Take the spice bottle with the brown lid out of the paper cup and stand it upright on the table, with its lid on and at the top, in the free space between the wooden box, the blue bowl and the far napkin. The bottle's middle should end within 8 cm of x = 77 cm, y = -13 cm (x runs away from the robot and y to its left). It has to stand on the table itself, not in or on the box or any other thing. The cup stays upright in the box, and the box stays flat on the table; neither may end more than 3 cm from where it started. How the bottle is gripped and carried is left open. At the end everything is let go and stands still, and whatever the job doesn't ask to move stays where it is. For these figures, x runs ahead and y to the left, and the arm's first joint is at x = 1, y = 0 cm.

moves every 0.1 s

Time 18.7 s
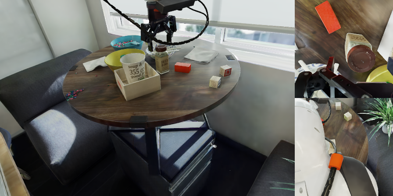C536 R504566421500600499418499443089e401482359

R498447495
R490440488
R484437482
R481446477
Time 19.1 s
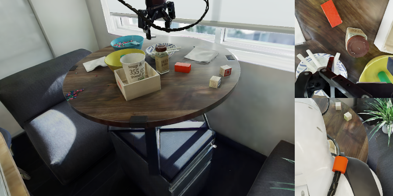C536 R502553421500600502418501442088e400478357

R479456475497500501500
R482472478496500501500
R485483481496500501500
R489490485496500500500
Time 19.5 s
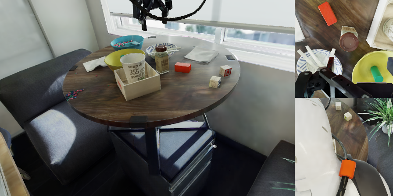C536 R500546419500600502418501443088e397474354

R491492487496500500500
R492491487496500500500
R494489488497500500500
R494489489
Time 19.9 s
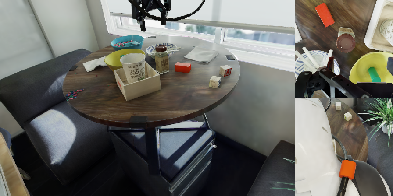C536 R498546417500600500418500442088e396473354

R495491491
R497495494
R498499497
R500502500
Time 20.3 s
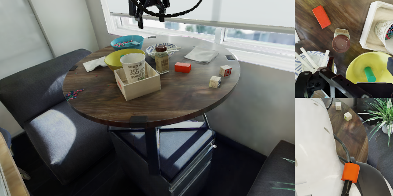C536 R497543415499600499418499443088e395471353

R501503501
R502502502
R503501502
R503501502
R503501502
R503501502
R503501502
R503501502
R503501502
R503500502
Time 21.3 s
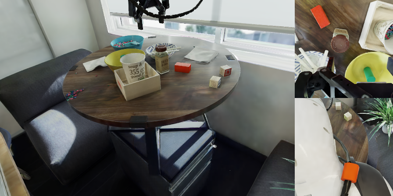C536 R497544415499600499418498443088e395472353

R503500502
R503499502
R503499501
R502499501
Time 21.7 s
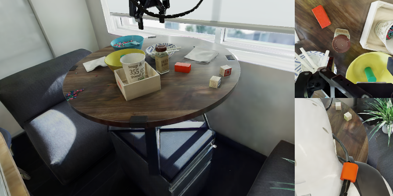C536 R497544416499600499418499442088e395472353

hold
hold
hold
hold
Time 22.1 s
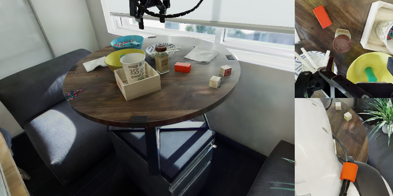C536 R498544416500600499418499442088e395472353

hold
hold
hold
hold
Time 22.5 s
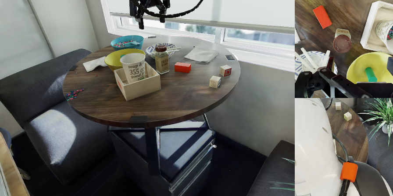C536 R498544416500600499418499442088e395472353

hold
hold
hold
hold
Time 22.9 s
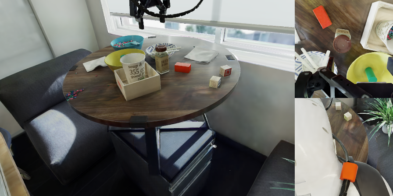C536 R498544416500600499418499442088e395472353

hold
hold
hold
hold
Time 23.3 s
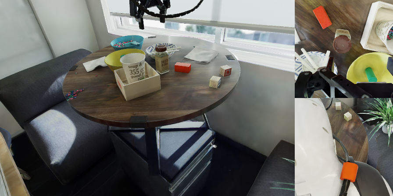C536 R498544416500600499418499443088e395472353

done
